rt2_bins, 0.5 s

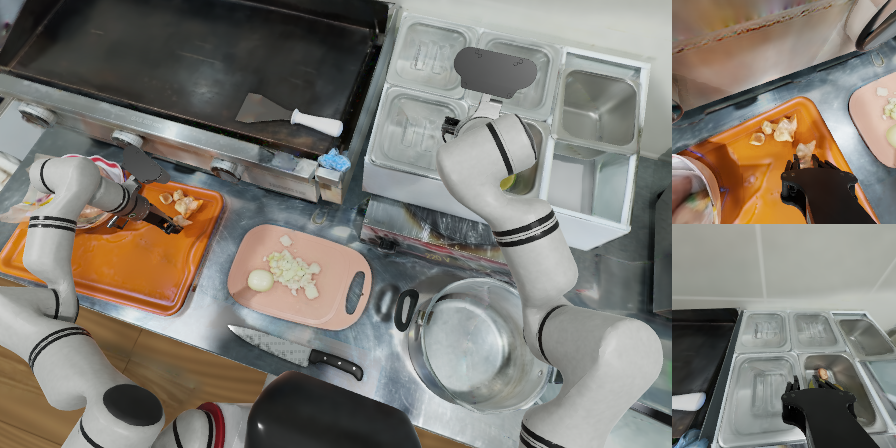R 601 -82 346, 68 -5 -73, -1 -100 5, 30. L 330 500 60, 15 -7 -99, -39 -92 0, 29. Camera 146 20 901, 34 11 -93, 31 -95 0

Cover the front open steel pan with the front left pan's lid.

0 120 148 132 132 125 131 143 128 128 128 128 128 128 165
